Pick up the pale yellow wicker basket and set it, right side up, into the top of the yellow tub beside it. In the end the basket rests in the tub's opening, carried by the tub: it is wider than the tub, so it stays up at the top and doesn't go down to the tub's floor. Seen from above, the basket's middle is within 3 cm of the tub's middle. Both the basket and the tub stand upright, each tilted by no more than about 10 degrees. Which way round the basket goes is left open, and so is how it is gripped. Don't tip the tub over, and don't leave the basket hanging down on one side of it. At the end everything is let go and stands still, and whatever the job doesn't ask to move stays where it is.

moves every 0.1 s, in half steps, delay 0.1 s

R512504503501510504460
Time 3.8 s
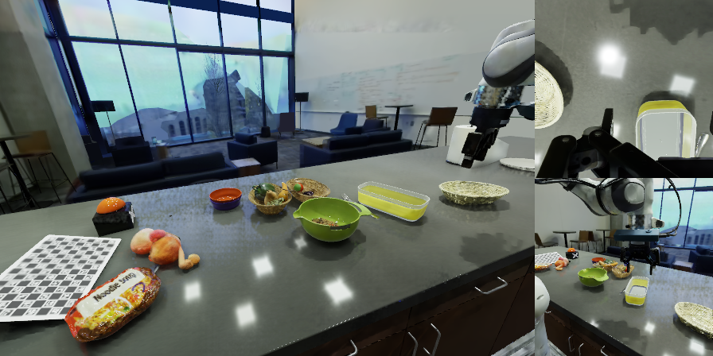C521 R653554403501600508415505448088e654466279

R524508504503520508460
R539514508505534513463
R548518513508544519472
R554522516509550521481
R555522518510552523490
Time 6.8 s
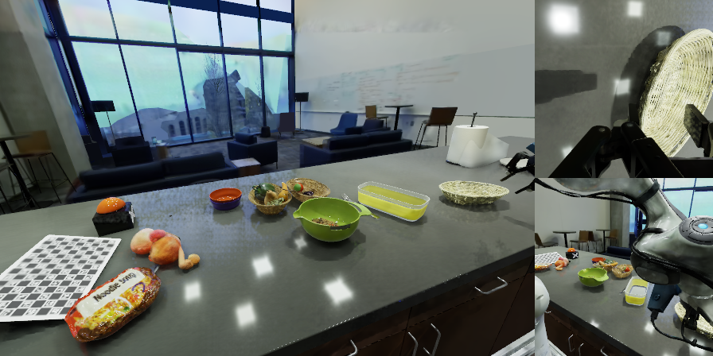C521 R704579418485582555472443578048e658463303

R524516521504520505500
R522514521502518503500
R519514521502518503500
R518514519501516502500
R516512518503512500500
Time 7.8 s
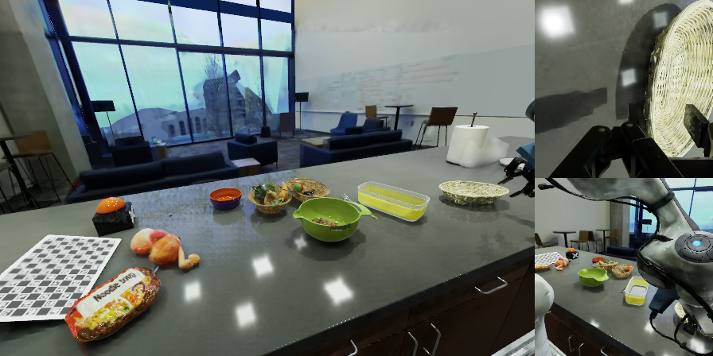C521 R707583422489581558487442580048e657463312

R509498505
R505500503
hold
hold
hold
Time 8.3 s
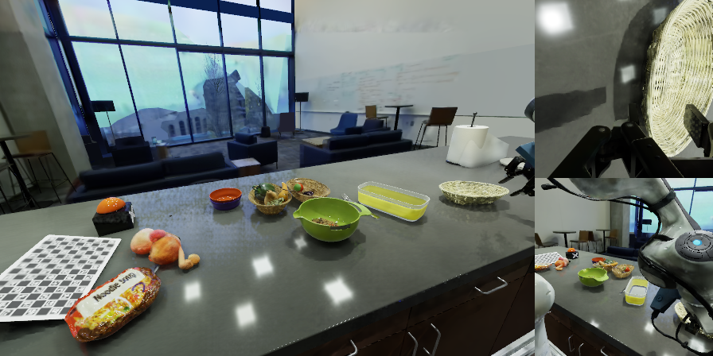C521 R708583423491581558488441580048e656463313

hold
hold
hold
R501522517
R502542529
R503546530
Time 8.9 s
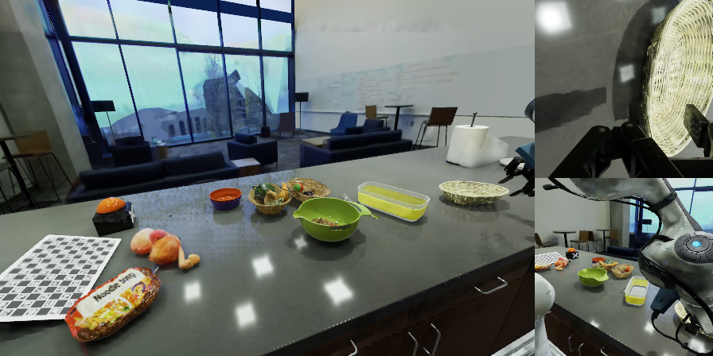C521 R707584424491580560488440579048e655463317

R503554533
R502552534
R500548533
R501542530
R500536526
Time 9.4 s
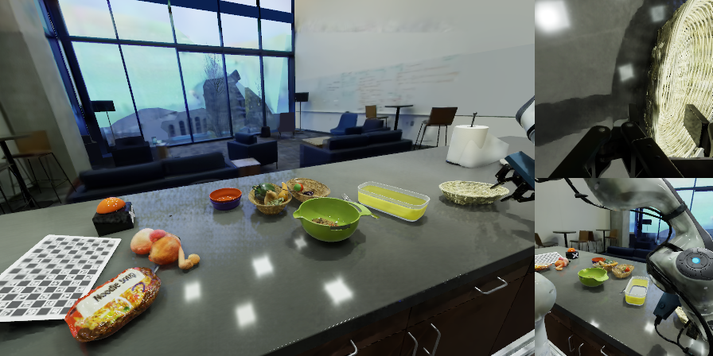C521 R708592429492581559488441580048e649465331

R498528520
R497524515
R495522514
R494522512
R496520511
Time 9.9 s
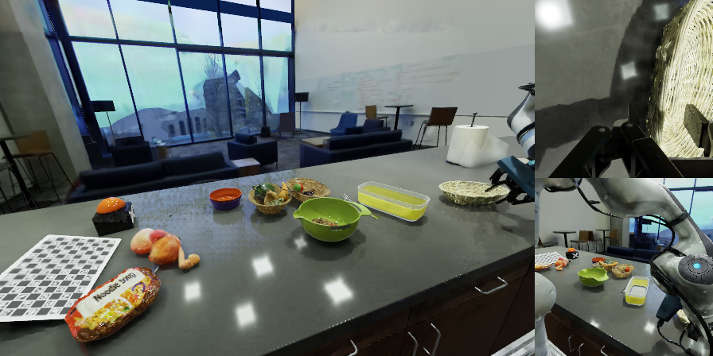C521 R708595432493581558487442580048e645468338

R496518508
R496516508
R497514505502498506460
R495510504502498506460
R496508501502498506460
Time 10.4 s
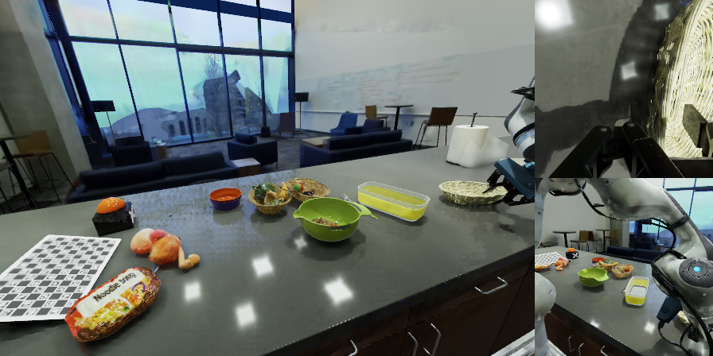C521 R708597433493581558486442580037e644469341

R496506501501498504464
R494506502501498504473
R494506502501498504481
R496504501501498504490
R497504500500500503494
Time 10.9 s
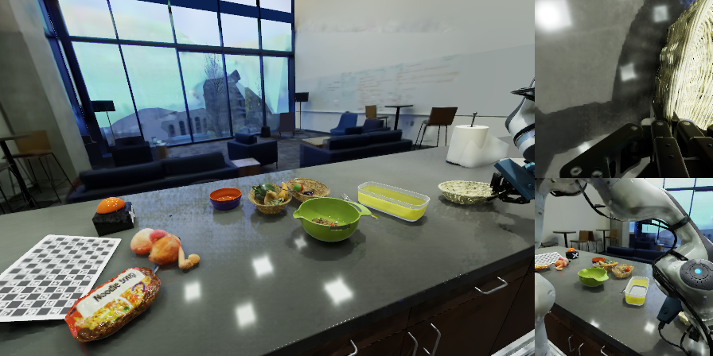C521 R707598433491581558487441580006e644470342

R497504500500500503495
R496504498498500501495
R496504498
R496504498
R496504498
R498504497
R498504497
R498502497
R498502497
R498502497
R498502497
R498502497
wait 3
R499480498500494500495
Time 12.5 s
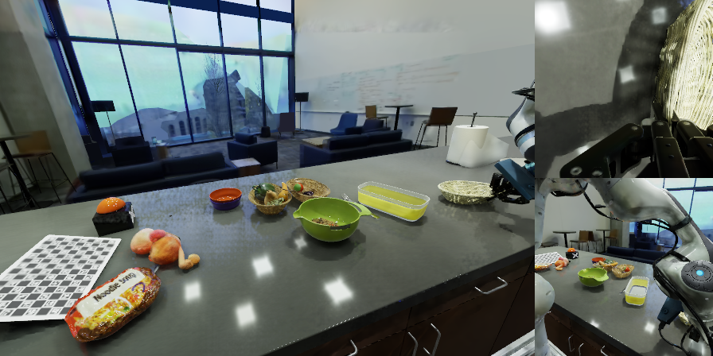C521 R707598434491581558487441580006e645469341

R499460498500488500495
R497436500500474500495
R495414504504462502495
R487400510510454503495
R481392515512450503495
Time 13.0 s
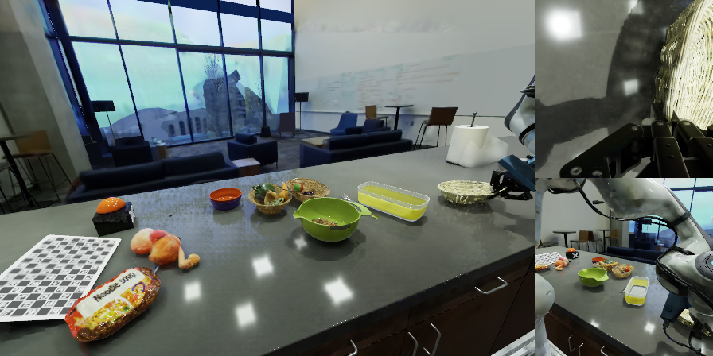C521 R705593432481584551472446579006e647468338

R472396517514448505495
R465404517512448503495
R462412520512448503495
R459420519511446501495
R458428520513444500495
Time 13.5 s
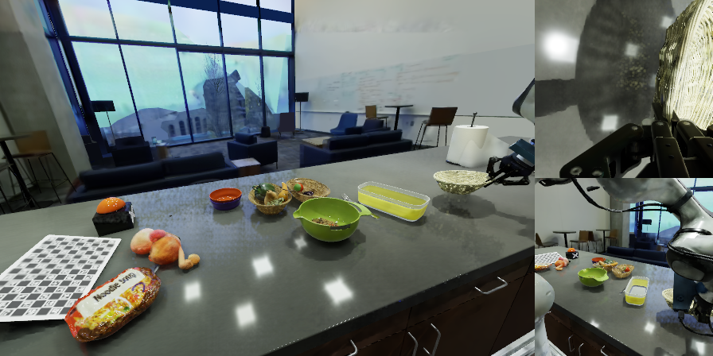C521 R696581434463583542451444566006e650466332

R456434522513442500495
R453440524513442500495
R451446525512442499495
R449454529510442497495
R449460532510442497495
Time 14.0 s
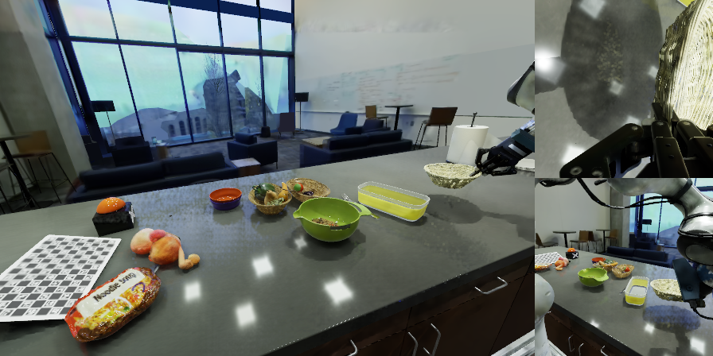C521 R684574435449581528433442545006e649467334

R446466535510440497495
R446468535512440499495
R444472536512440499495
R443472537512440499495
R438474538512440499495
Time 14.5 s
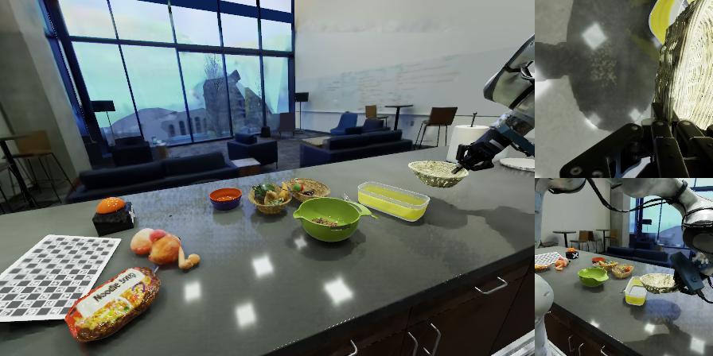C521 R669572438441581509422441519006e646470341

R435474541510440500495
R432476540510440500495
R432480540511440501495
R430482540511438501495
R427484540512438503495
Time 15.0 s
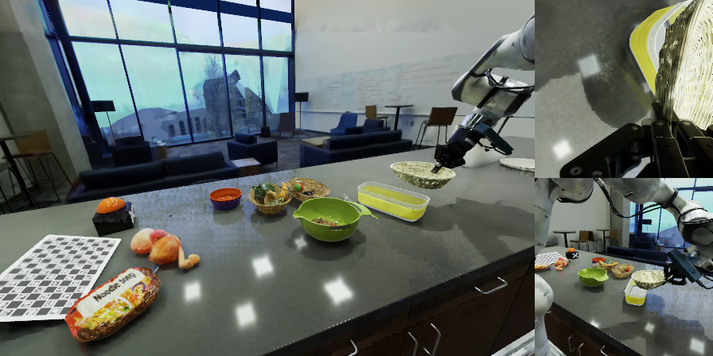C521 R653571441442580488420441492006e641474350

R425486541512438503495
R427488540511442504495
R449486535511456504495
R457488533511460504495
R465488530511464504495
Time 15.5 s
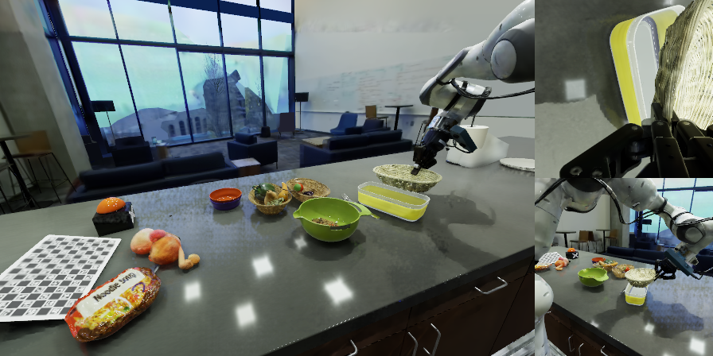C521 R638574444447580472426440469006e637480357

R465486527512464506495
R468484527512468506495
R477482526512474506495
R481482525511478504495
R484480522509480505495
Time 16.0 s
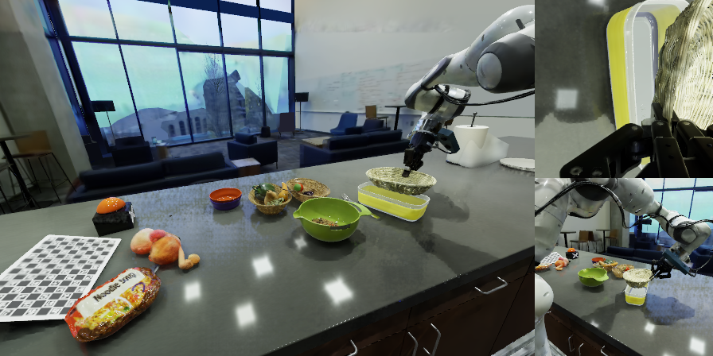C521 R632576446452580465431441458006e635484361

R483480521509480505495
R483482521511480507495
R484482522511480507495
R483482521511482507495
R489480521509484505495
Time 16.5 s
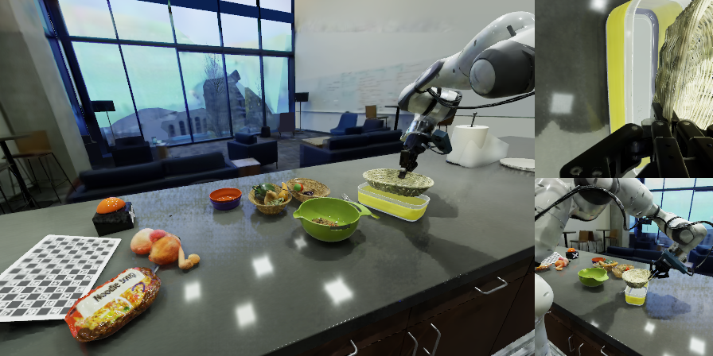C521 R629577446454580461434440454006e634486363

R495478519509488505495
R498474520511490507495
R499472518511490507495
R500472516511490507495
R500472516511492507495
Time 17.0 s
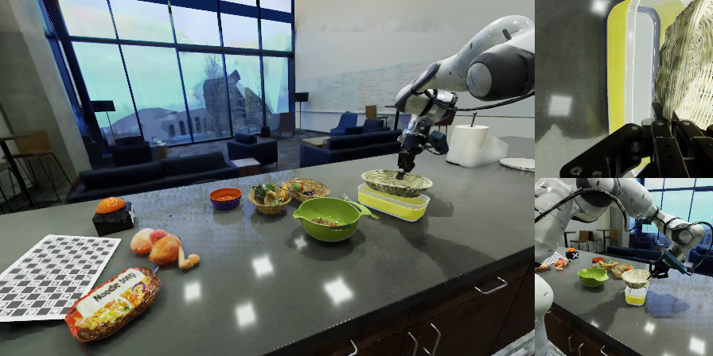C521 R628578447455580461436440452006e633487364

R501476514509494505495
R500482510507496505495
R501488504
R498494501
R496496498
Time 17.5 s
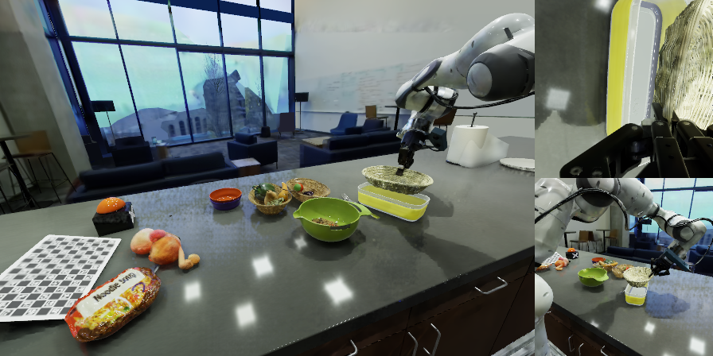C521 R629575449455581462439441447006e634487364

R494498499
R494498499
R494498499
R496498498
hold
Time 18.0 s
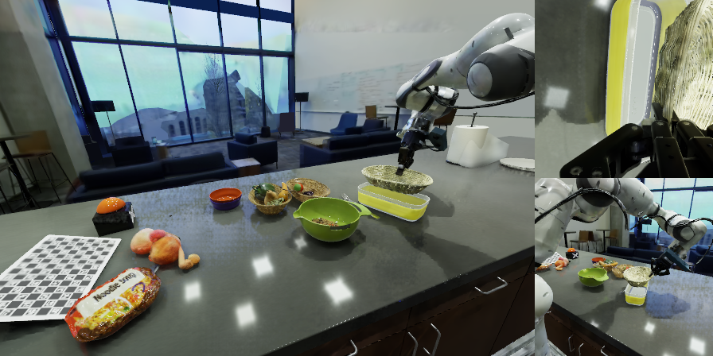C521 R628575449454581462439441447006e634487364

hold
hold
hold
hold
hold
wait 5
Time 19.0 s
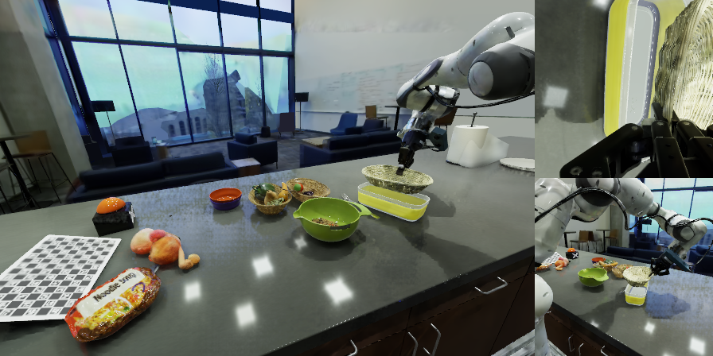C521 R628574448454580462439440448006e634486363

hold
R499518498
R499530496
R500534497
R501538502
R502536506
R502534509
R503534510
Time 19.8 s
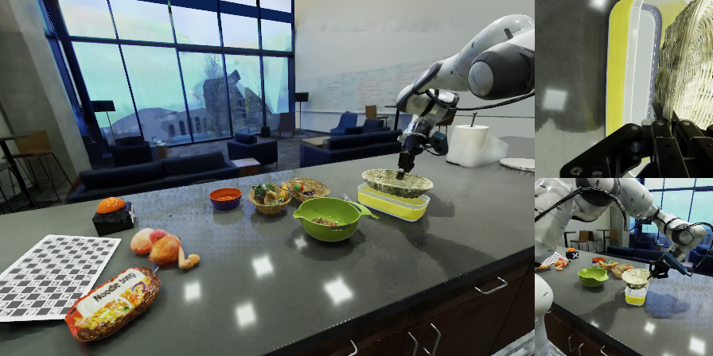C521 R628579446453580461439440449006e634486363

R503530510
R504530512
R505532513
R505530513
R505528513
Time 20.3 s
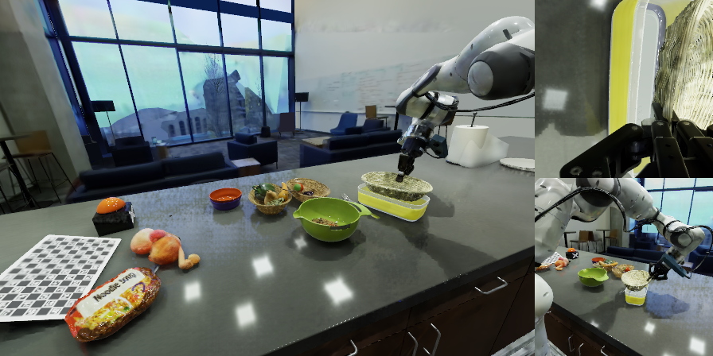C521 R628581446453580462438440450006e634486364

R505526513
R505524513
R505522513
R505520513
R505520513
R504520515
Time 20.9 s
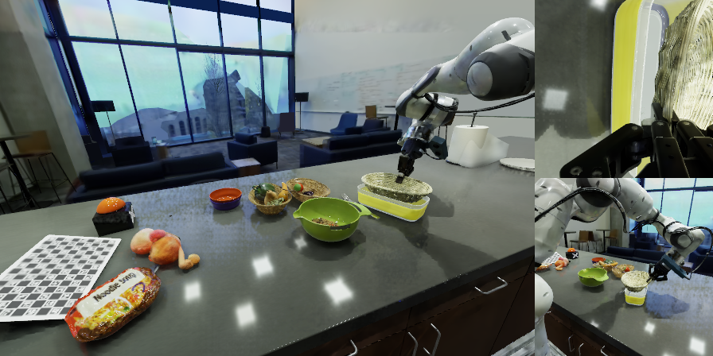C521 R628582446453580462438440449006e633487364

R504518512
R503514510
R503506508
R503502508
R502502506
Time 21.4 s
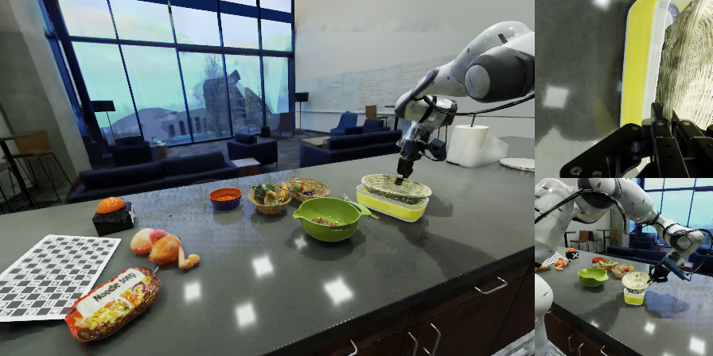C521 R628584447454580463439440448006e633488365

R504502505500500500538
R502502503500500500538
R504502502500500500536
R503498500500500500528
R500494500500500500520
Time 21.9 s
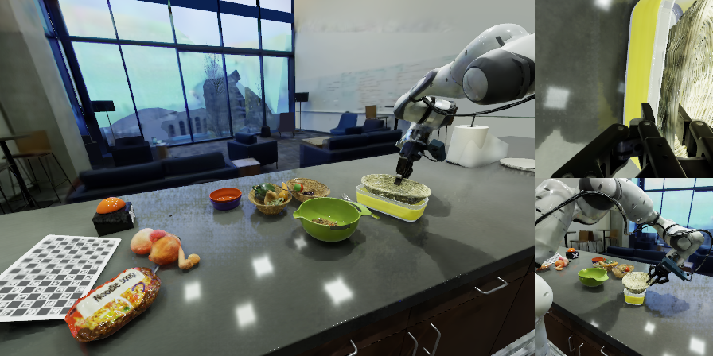C521 R628585448454581462439441447032e633488365

R500492500500500500511
R499492498
R499494496
R499496496
R498496494
R498496494
R498496494
R498496494
R501496494
R510478503
R521458511
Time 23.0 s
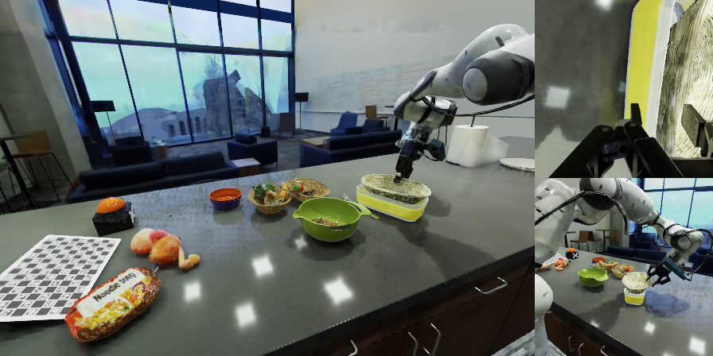C521 R628585448454581462439441447044e634489366

R539422528500502500505
R555392541500502500505
R555378544
R550378542
R532424531498500494500
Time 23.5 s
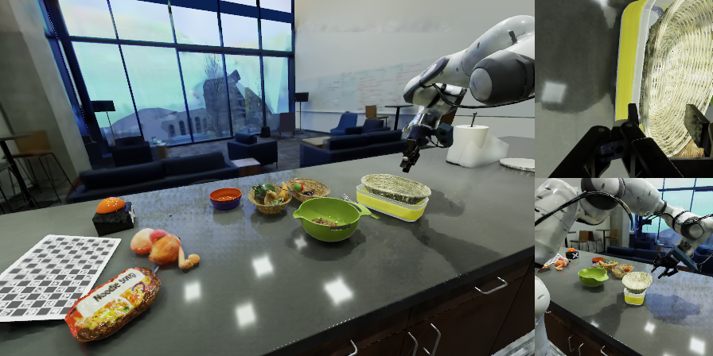C521 R636565453451579464441440447048e639489366

R514468522497500492500
R504504515494498492500
R499520511494498492500
R500522510494498492500
R505518509495500494500
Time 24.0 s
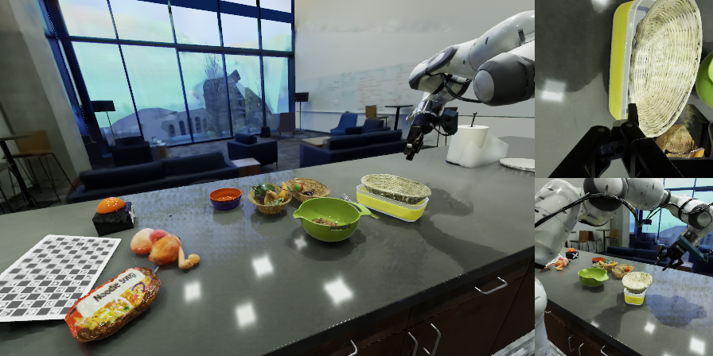C521 R638560455452580464440440447048e642490367

R505512506496500495500
R504504505
hold
R501496502
hold
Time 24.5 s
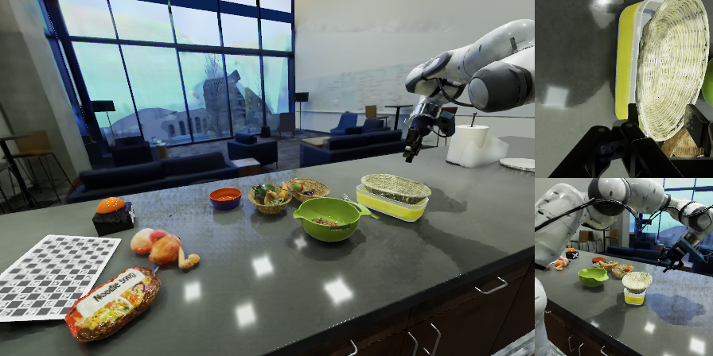C521 R638561456454580462439440448048e642493369

hold
hold
hold
hold
hold
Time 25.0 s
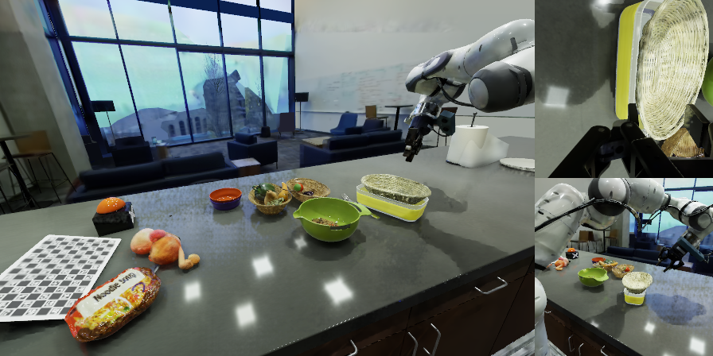C521 R639561456454580462439440448048e642493369

hold
hold
hold
hold
hold
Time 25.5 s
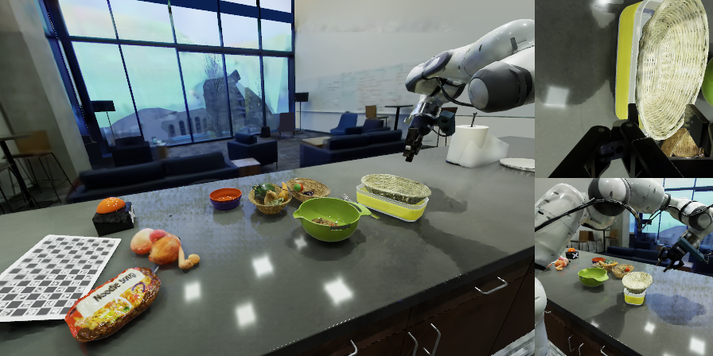C521 R638561456454580462439440448049e642493369

hold
hold
hold
hold
hold
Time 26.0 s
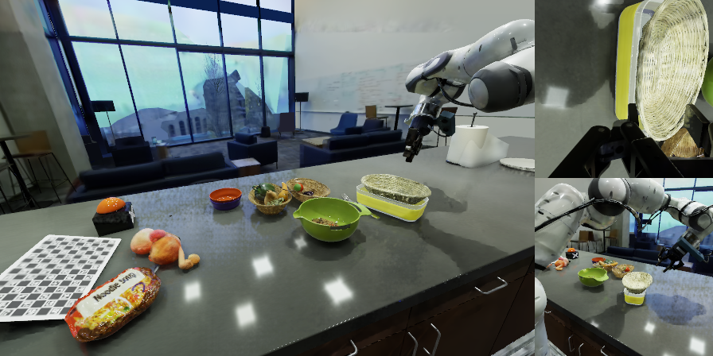C521 R638561456454580462439440448049e642493369

hold
hold
hold
hold
hold
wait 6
done
